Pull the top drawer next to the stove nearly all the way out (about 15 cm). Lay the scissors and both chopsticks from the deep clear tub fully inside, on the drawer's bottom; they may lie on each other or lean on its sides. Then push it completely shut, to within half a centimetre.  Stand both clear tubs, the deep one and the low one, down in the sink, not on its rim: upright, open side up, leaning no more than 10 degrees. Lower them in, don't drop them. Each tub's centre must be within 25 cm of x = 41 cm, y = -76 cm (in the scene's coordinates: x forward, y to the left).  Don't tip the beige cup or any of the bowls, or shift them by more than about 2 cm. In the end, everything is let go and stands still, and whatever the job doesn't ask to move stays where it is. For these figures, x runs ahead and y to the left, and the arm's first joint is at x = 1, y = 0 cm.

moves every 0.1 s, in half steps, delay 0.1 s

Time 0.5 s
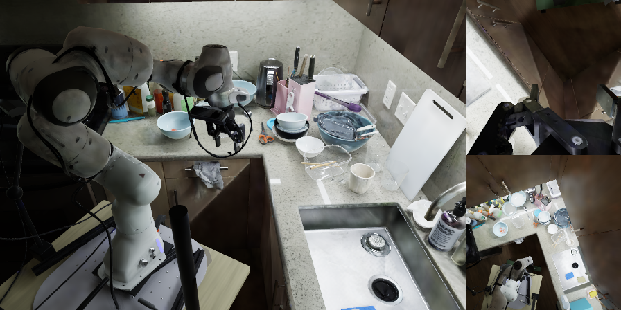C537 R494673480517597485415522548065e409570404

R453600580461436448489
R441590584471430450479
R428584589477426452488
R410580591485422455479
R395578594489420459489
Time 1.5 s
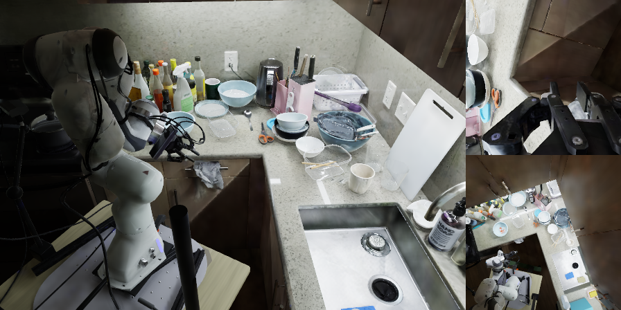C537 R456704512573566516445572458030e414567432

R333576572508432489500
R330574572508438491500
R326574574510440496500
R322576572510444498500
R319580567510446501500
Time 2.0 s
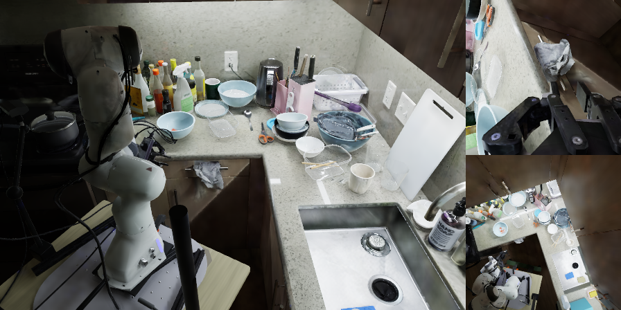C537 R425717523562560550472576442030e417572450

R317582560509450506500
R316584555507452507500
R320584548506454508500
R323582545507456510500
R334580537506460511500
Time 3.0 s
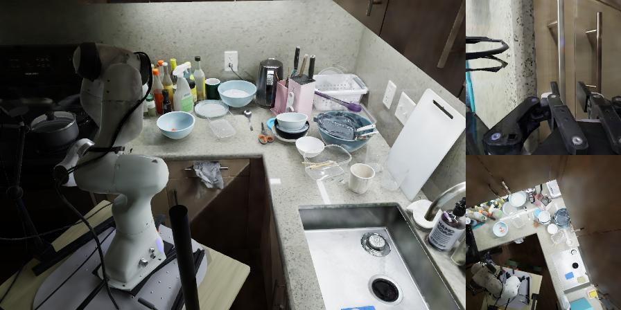C537 R367741533519561577500578438030e411596485

R424540518504482507500
R442530517503488506500
R466518515504494504500
R480508514
R490502513
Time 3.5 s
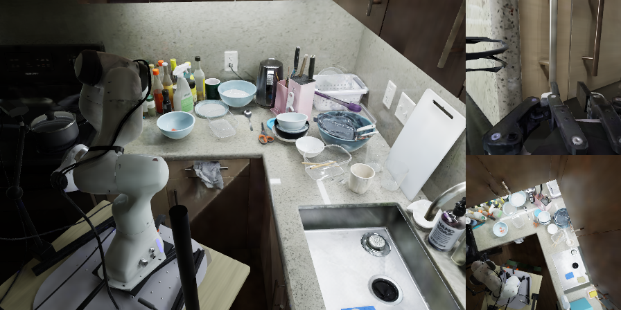C537 R354747534508562578503578437030e408603490

R493498513
R495498511
R496498510
R497498506
hold
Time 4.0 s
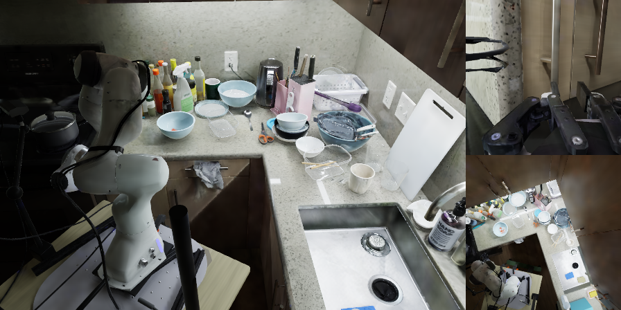C537 R354747536508561579503579439030e407604490

hold
hold
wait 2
R501502504501500499500
R503504511504500499500
R503510525511500500500
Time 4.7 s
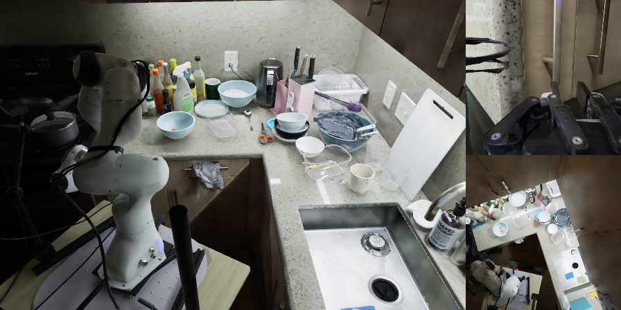C537 R354747536508560580503580440030e406604490

R502518535516500501500
R502526544518500501500
R501532548521500501500
R499532544521500501500
R499532538518500501500
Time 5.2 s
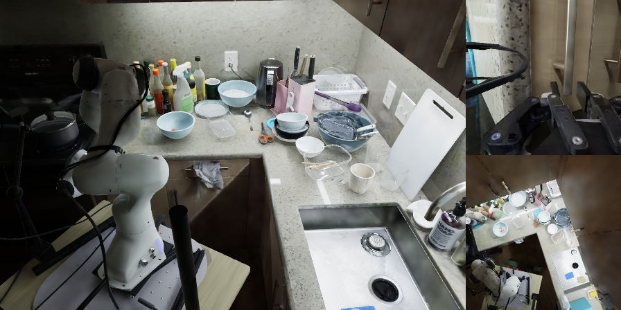C537 R355749544507550586503587450030e404609493

R498526525513502501500
R499520518508502500500
R497512511
R497508506
R500504503
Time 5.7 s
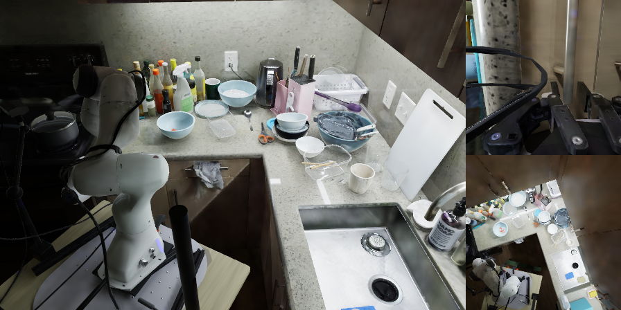C537 R355753548507543590503590457030e401616495

hold
R501502501500500500470
R501502501500500500470
R500502500500500500474
R500502500500500500484
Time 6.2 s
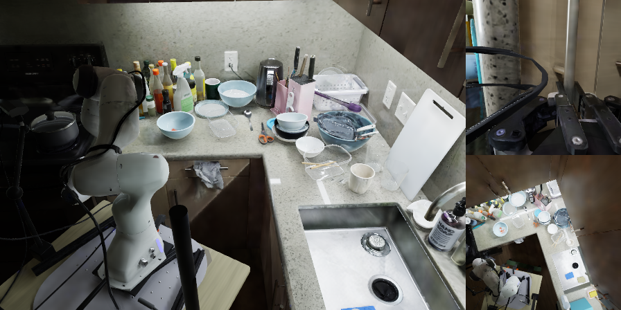C537 R355753548507543590503590457015e401616495

R500502500500500500487
R500502500500500500487
R500502494494500500487
R501502490492500500490
R501504476479500499490
R502504463469500498490
R502504443453500497490
R504504424442500497490
R504504401436498497490
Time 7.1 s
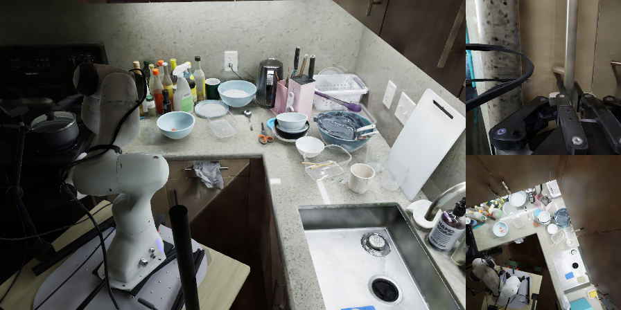C537 R355753548508550586502586449014e403613494

R507504381435496495490
R506504364436494497490
R507502351439494497490
R507502343443494498490
R507502340446494498490
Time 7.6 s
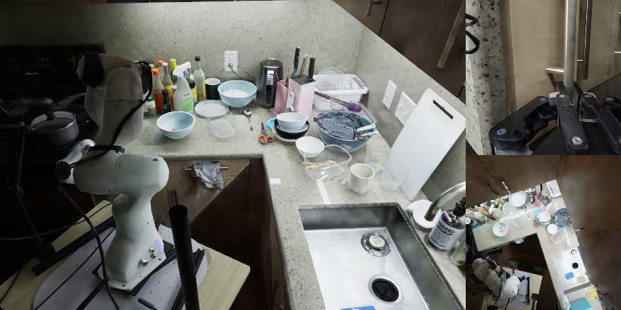C537 R355753535510574567502567426014e410605491

R509500341450494499490
R507500343453494499490
R507498349459494499490
R507496354463494501490
R508494366469496501490
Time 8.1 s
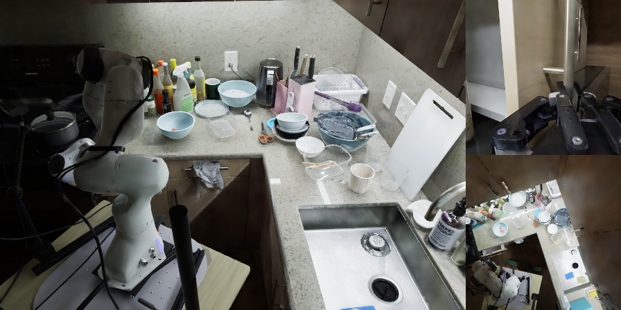C537 R356753516511585551503551414014e411599488

R506492375473496502490
R505490397476496502490
R504490412479496502490
R505490432483496503490
R502490446484496502490
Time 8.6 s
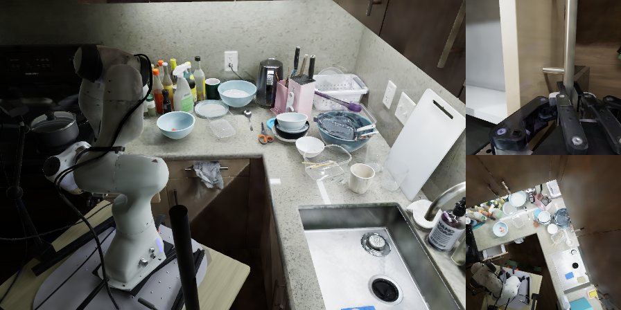C537 R357753504511589544504544410014e411597486

R503490448486498503490
R503490448486498503490
R503490448486498503490
R503490448486498503490
R503490448486498503490
R503490448486498503490
R503490448486498503490
R503490448486498503490
R501496473486498503516
R499500499486498503516
R499500499486496503516
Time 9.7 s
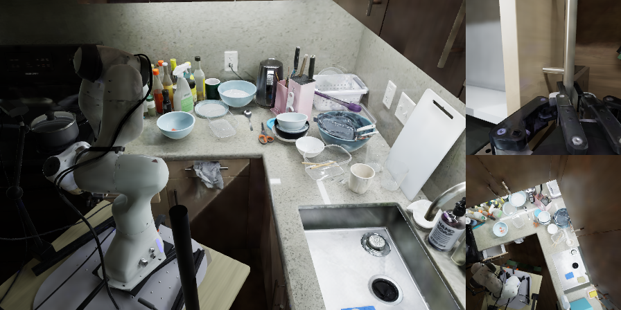C537 R356753503511589543503543410023e411597486

R500500503487496502507
R499488496489496500500
R496478487490496502500
R500452483490500502500
R508426483492504500500
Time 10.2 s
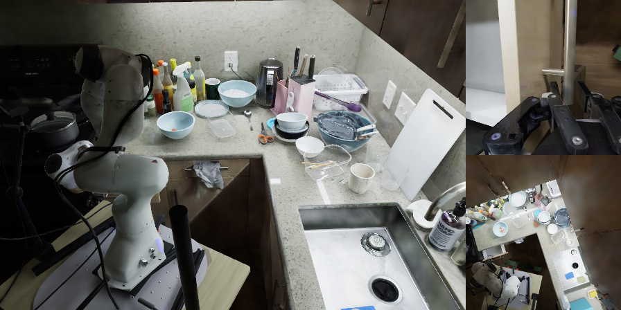C537 R356754503511591540502540409030e413595484

R535396495491512497500
R562374507493518496500
R595366525491526494500
R618366539493532493500
R627376545494534492500
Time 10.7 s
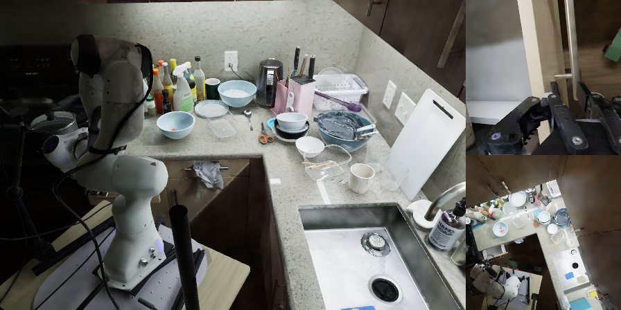C537 R362740506517593532489534407029e416585474

R627384547497534492500
R620396546497532497500
R617404546497530500500
R620410557499528504500
R626414566499528507500
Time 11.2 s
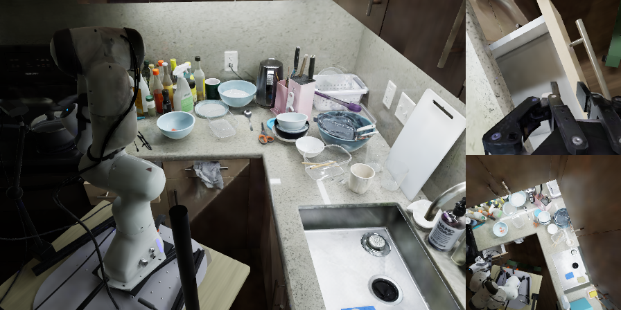C537 R385720518526595519462528412029e417571450

R631416577499528513500
R637418585497528517500
R637418594497530520500
R635418602499530521500
R633426604497530520507
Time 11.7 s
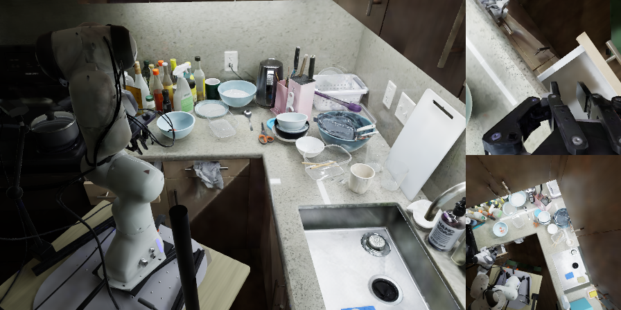C537 R407708532520597511442521422029e416568440

R633436604497530520507
R631458612502528518512
R629478619505528518507
R631500629510526518506
R634510635513526518500
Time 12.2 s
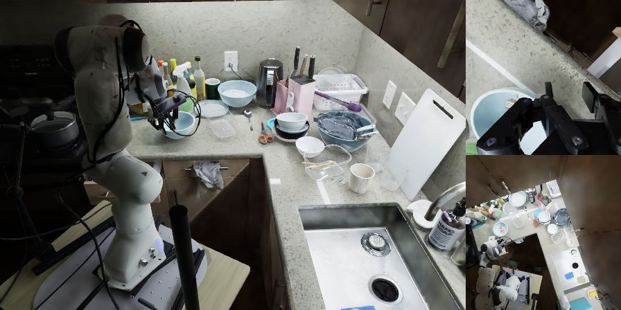C537 R433696552513598511423517438044e424570446

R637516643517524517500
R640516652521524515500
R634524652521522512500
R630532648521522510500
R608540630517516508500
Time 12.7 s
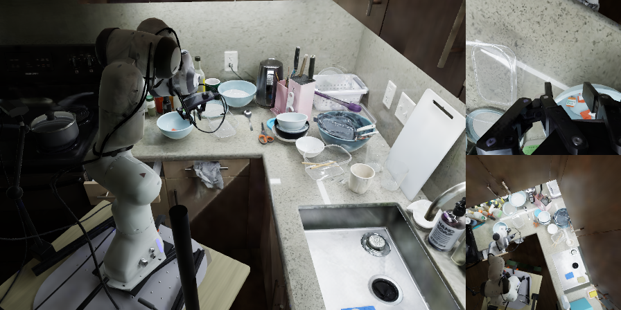C537 R459699575508598519412516454045e440578461

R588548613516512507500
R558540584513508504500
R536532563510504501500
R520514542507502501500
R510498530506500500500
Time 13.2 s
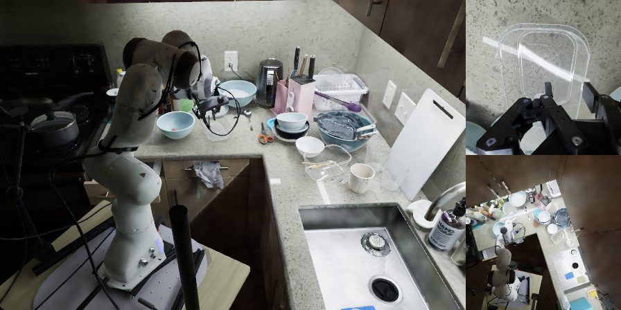C537 R472708589506597523409514461045e450589472

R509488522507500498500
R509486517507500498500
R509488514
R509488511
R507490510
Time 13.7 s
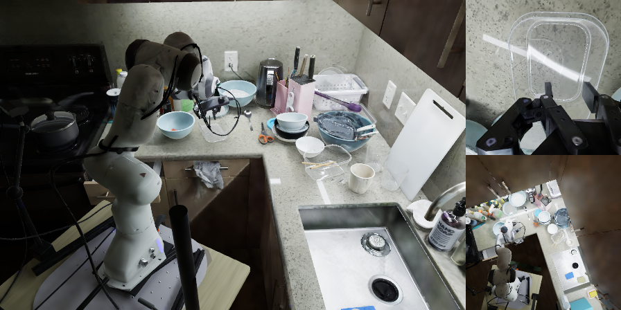C537 R472708591505597524409515462045e451590474

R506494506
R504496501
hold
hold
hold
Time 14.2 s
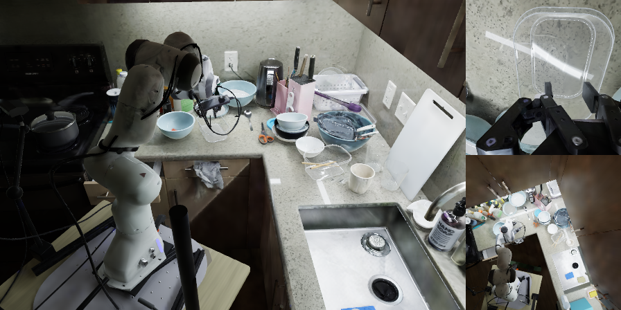C537 R473707592506596526409516462045e451591474

hold
R510500501497500503500
R517500505496500507500
R534500514492500517500
R547504520488498527500
R559504532484496537500
R566506541484496543500
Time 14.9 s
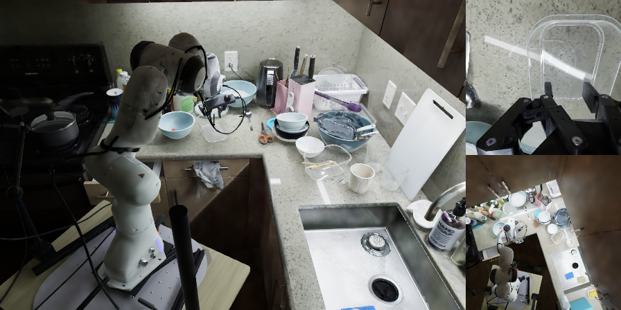C537 R479706593502597523407510464045e454593474

R557508544487494543500
R546508547491494541500
R523510542494494535500
R509506537495492528500
R492502528499492521500
